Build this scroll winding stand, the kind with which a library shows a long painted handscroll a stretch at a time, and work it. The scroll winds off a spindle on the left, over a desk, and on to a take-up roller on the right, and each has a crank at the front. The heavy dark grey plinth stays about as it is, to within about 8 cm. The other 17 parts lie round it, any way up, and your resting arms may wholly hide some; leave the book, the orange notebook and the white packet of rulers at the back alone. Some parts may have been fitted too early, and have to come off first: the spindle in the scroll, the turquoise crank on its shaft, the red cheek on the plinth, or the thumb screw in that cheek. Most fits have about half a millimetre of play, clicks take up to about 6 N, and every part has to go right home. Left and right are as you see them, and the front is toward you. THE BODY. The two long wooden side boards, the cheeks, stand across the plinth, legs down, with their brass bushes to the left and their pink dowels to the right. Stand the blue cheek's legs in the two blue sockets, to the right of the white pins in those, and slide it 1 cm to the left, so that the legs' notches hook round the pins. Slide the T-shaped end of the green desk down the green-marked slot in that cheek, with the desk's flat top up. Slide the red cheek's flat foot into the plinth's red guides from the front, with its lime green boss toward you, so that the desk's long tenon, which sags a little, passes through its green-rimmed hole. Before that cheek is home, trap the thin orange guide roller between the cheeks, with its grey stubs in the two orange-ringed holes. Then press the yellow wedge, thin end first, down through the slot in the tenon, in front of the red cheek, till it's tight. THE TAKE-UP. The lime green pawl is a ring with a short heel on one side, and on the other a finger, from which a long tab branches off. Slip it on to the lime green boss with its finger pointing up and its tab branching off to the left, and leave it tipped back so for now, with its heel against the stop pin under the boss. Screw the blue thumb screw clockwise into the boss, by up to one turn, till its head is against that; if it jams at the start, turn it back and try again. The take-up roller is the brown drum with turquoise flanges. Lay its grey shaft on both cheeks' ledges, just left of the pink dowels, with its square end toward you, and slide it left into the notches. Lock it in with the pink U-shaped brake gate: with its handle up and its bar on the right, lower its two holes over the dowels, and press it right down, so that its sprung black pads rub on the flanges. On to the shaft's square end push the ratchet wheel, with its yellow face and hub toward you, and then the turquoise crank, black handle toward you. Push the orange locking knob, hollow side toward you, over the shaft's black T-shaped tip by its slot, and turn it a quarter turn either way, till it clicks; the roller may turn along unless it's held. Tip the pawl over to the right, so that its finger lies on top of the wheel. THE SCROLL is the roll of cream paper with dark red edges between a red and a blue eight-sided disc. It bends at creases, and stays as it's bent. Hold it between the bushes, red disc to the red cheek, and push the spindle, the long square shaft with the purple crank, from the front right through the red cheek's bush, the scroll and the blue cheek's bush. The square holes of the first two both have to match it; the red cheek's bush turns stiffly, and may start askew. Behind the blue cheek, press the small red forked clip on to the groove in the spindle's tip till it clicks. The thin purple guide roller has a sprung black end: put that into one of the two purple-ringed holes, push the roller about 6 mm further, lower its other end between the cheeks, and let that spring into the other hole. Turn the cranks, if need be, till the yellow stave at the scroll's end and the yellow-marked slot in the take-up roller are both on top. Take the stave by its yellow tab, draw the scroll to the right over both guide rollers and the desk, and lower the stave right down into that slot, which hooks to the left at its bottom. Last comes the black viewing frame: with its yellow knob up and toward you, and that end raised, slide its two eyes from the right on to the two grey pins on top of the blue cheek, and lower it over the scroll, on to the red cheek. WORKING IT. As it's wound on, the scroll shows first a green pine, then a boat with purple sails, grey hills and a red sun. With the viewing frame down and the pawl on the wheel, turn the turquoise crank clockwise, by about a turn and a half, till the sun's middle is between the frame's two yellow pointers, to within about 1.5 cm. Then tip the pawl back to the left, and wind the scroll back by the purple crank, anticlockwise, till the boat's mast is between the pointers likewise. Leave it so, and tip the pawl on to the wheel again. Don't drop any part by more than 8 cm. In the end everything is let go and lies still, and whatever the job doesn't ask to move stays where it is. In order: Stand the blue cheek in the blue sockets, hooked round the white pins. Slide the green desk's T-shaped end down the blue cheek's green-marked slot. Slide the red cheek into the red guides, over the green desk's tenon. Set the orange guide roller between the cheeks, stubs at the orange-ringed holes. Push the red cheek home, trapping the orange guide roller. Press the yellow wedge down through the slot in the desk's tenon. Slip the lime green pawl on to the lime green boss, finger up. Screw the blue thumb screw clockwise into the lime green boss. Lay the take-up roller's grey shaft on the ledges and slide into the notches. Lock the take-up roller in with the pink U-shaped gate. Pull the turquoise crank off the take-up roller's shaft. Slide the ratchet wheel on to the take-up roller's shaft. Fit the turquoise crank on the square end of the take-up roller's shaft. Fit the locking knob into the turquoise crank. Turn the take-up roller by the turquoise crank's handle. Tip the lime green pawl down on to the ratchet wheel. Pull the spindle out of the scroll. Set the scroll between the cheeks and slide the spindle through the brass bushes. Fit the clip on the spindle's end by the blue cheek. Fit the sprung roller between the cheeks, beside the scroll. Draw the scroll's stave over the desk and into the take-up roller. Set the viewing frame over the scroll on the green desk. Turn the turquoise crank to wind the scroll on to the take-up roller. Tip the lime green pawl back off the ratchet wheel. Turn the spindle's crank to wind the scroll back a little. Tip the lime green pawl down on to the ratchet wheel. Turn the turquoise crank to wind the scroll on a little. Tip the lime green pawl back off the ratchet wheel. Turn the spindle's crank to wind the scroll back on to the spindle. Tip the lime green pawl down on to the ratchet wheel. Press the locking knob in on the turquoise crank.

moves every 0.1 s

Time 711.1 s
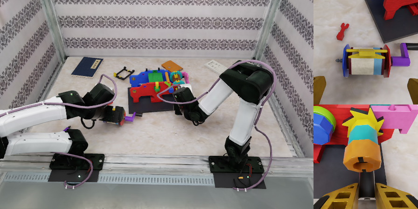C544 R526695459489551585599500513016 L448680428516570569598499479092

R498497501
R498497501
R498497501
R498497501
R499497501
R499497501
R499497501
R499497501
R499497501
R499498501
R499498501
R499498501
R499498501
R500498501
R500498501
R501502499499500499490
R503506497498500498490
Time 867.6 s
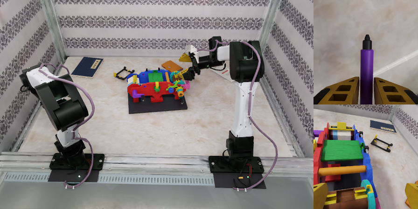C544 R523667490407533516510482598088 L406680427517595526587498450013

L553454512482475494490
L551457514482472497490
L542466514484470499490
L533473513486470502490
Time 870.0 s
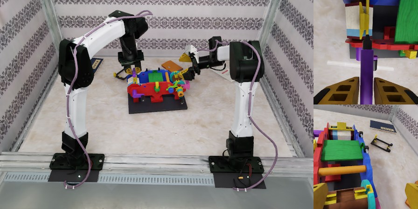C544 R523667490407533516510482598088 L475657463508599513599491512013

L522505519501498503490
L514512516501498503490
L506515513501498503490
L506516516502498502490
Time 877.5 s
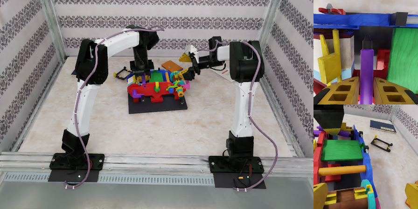C544 R523668490407533516510482598088 L482676475504599513599495513013

hold
hold
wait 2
L500501502
L502501505500500499490
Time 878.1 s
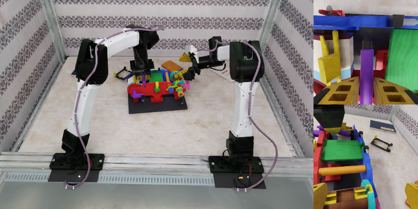C544 R523668490407533516510482598088 L482675476504599514599494513013

L501502505
L501503502
L499503501
L499503501
L499503501
L499503501
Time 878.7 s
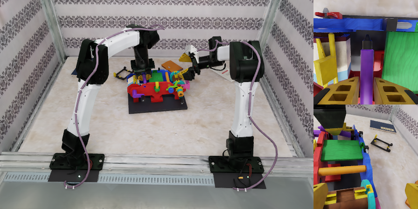C544 R523668490407533516510482598088 L483675476505599514599493513013

L499502501
hold
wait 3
L498500501
L496500501
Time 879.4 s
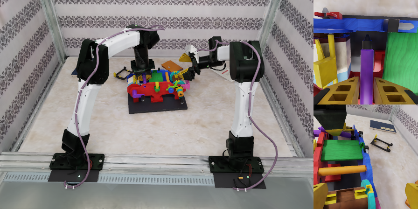C544 R523668490407533516510482598088 L483676477505599513599493514013

L497500501
L498500500
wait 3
L500500500
L500501502
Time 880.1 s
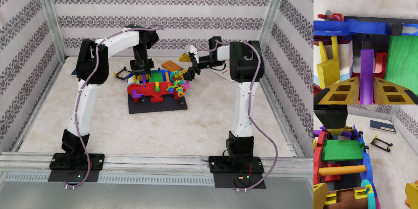C544 R523668490407533516510482598088 L482676477505599513599493514013

L499501503501501501490
L499501504
L499502507503500501490
L500502509505500500490
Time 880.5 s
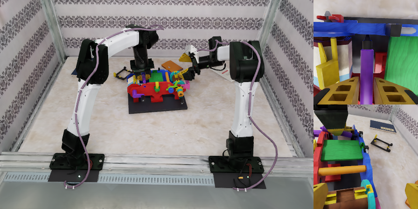C544 R523668490407533516510482598088 L482676478505599514599493513013

L500502509505500500490
L499502508503498501490
L499500510502496501490
L499499510500498501490
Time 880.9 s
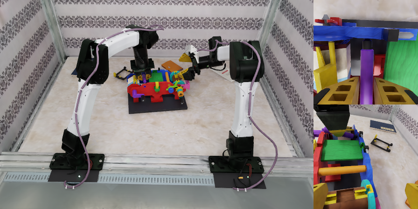C544 R523668490407533516510482598088 L482676479505599514599493514013

L498498509499500500490
L497498506501502500490
L498499503504503500490
L499499503504501500490
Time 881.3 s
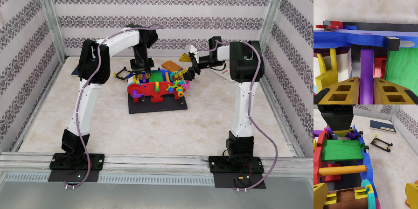C544 R523668490407533516510482598088 L482677480505599513599493513013

L500498503504499500490
L500498501
L500498501
L500498501
L500498501
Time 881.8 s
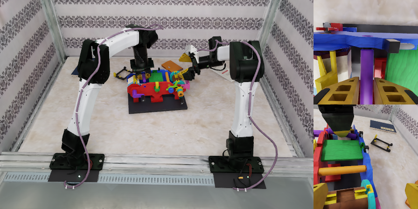C544 R523668490407533516510482598088 L482677480505599515599493513013

L500498501
L500497500
L500497500
L499497500
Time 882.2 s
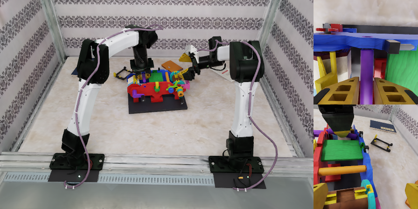C544 R523668490407533516510482598088 L482677481506599515599492514013

L498497501
L498497501
L499497501
L499497501
L498497501
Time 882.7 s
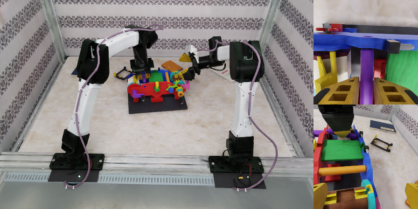C544 R523668490407533516510482598088 L482677480506599516599492514013

L498497501
L499498500
L499498500
L499498500
L499498500
L500498500
L500498500
L500498500
L500498500
L500498500
L500498500
hold
L500498504502500501490
L499498508505500501490
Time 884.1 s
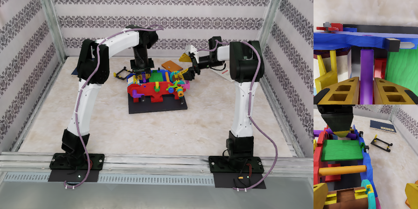C544 R523668490407533516510482598088 L482677480505599516599493514013

L499498511506499501490
L499499514508499501490
L499499514508499500490
L499498514509499500490
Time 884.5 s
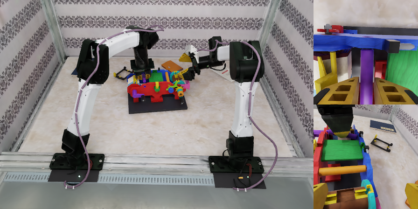C544 R523668490407533516510482598088 L482677481504598518599494513013

L499498512510499500490
L499498512511499501490
L499498512512498501490
L500498513512498501490
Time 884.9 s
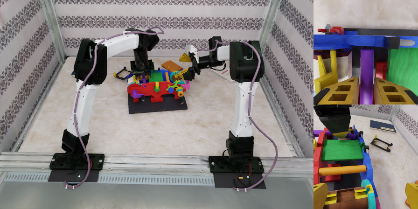C544 R523668490407533516510482598088 L482678480503597524599494512013

L500498514512498500490
L500497514512497500490
L500497514512497499490
L500497513511497499490
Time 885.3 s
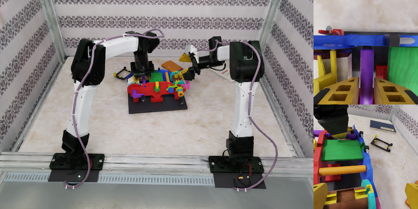C544 R523668490407533516510482598088 L482678480502595530599494511013

L500496513511497499490
L500496513510497500490
L500495513509497500490
L499495513508497500490
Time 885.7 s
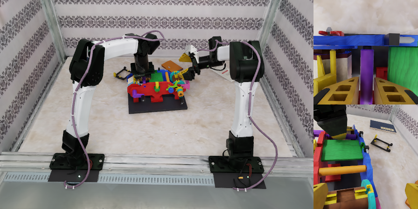C544 R523668490407533516510482598088 L482679480502594534599494511013

L499495513507498499490
L500495512507498499490
L500495512506498499490
L500494511505498499490
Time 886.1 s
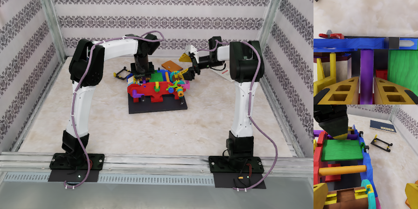C544 R523668490407533516510482598088 L482679481502593536599494512013

L500494509505498499490
L500495509504498499490
L500495509504498499490
L500495508504499499490
L500495508504499499490
L500497505503499499490
L500499502502499500490
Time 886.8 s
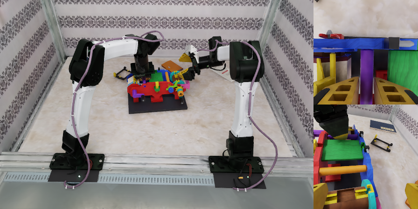C544 R523668490407533516510482598088 L482679481502593536599493512013

L500499499
L500500497500500500490
L501501495
L501502493500499500490
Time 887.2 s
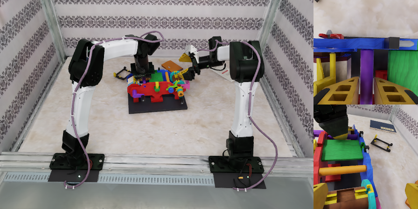C544 R523668490407533516510482598088 L482679481502593537599493513013

L500502491500500501490
L500503490499502501490
L500502490497503501490
L500501490495503501490
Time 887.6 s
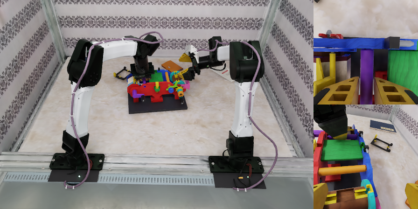C544 R523668490407533516510482598088 L482679481502592539599492513013

L500501490494502501490
L501501490494501501490
L501501490495501501490
L501502490496501502490
L500502490496501502490
L500502490496501501490
L501502490496501501490
L501502490496501501490
L500502490496501501490
L500502491496501501490
L499502491496501501490
L499502492496501501490
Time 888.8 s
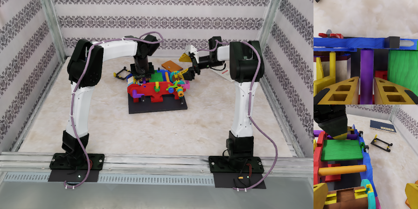C544 R523668490407533516510482598088 L482679481502592539599492513013

L499501492496501501490
L499501493496501501490
L499501496
hold
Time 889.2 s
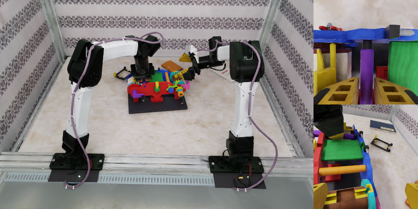C544 R523668490407533516510482598088 L482679479501593537599494513013

hold
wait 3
L500501500499500500514
L500500500
L500500500500500500505
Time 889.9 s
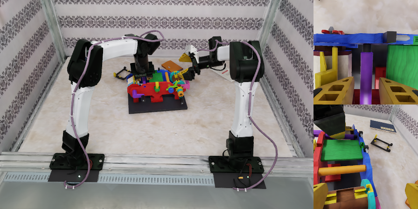C544 R523668490407533516510482598088 L482677480502593537599493513024

L500505497499501501494
L500509495
L500509495
L500509495
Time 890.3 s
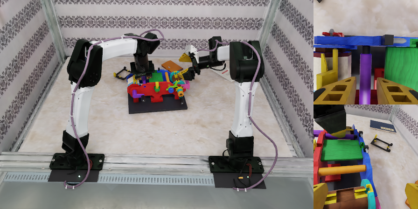C544 R523668490407533516510482598088 L482677480502593538599493513020

L500509495
L498498490498500502500
L496486485498499502500
L496480484
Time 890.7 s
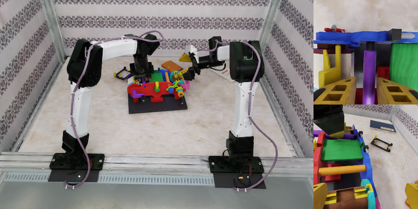C544 R523668490407533516510482598088 L481677478501593536599494513020

L498475484
L499474487
L500474490
L502479496
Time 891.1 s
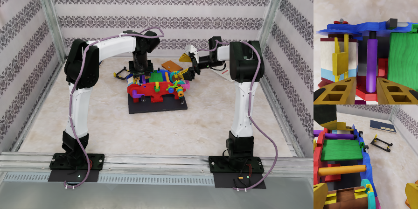C544 R523668490407533516510482598088 L480672475500594535599495513020

L504483500502500498500
L505487503502500498500
L504490502
L504490502
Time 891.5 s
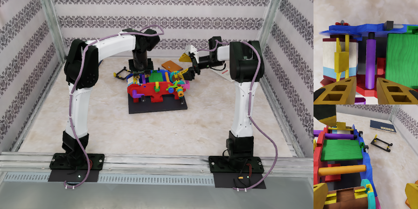C544 R523668490407533516510482598088 L480670475500593536599495513020

L504491501
L504492501
L503492501
L503492501
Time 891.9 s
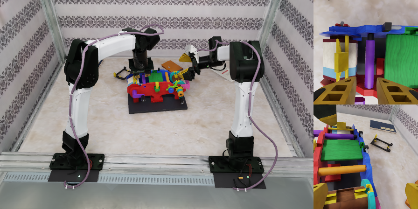C544 R523668490407533516510482598088 L481669475501593536599494513020

L503494500
L502497499
L501500498
L501500499
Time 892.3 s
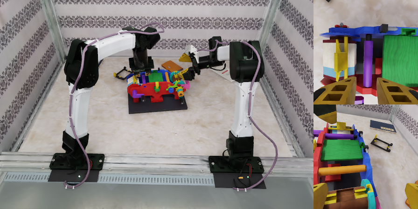C544 R523668490407533516510482598088 L481668475501593537599494513020

hold
hold
hold
R505495498500501499460 L488492502500499495500
R510489496499502499460 L476484503499498490500
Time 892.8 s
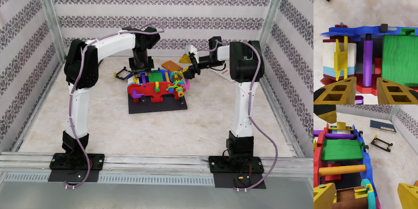C544 R523668490407533516511483598060 L481667475502593537599492514020

R513485495499503499460 L467479502499498486500
R504477494499508498478 L459480502498498484500
R491468493499511497487 L461485501497501483500
R484465492498514497500 L469491502496503483500
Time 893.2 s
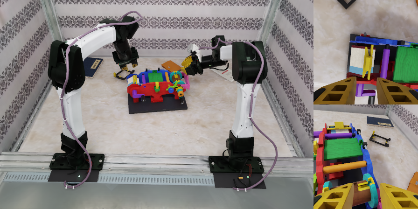C544 R525665489409537521518488598028 L466658476512592538595478522020

R477468495498516496500 L470495503496504482500
R476477498496518496500 L469497503497504481500
R481484501496518496500 L473498501498504482500
R482485502496520497500 L473499502499504481500
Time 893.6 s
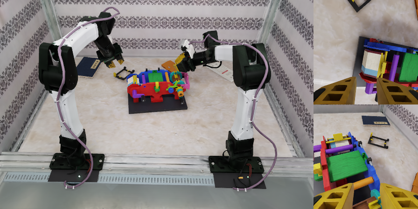C544 R517660486414542529529493595028 L453656477525590535590465527020

R482484502496522496500 L473501503500505479500
R484483502498520497500 L475503504500505481500
R483481502499521497500 L473505505501504480500
R485483503498522497500 L474505505502505479500
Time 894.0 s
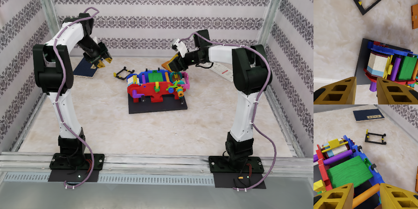C544 R510659484422549538543498590028 L441656478538586535582452532020

R487485503499521498500 L476508504502505480500
R484484502498523497500 L488507504503506485500
R482483501497526497500 L502508503502507489500
R478482500496528496500 L508509502501507492500
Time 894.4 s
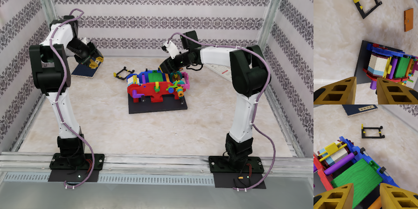C544 R502661481433558546557501582028 L434655479546581536576443531020

R477478501497530496500 L507510503501506494500
R479479504497532496500 L507511503500505495500
R481488505495533496500 L506511503500505495500
R482501505493533495500 L504511503500504496500
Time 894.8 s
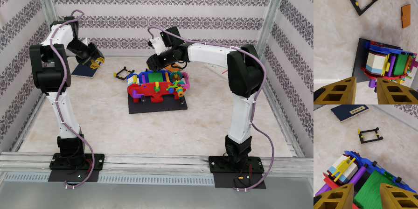C544 R490655479446562557574502567028 L436656478550579535575440528020

R484510504491533493500 L502508503500502497500
R484512502492533493500 L500503503
R484509501493533493500 L499499503
R485510499493532493500 L498499502
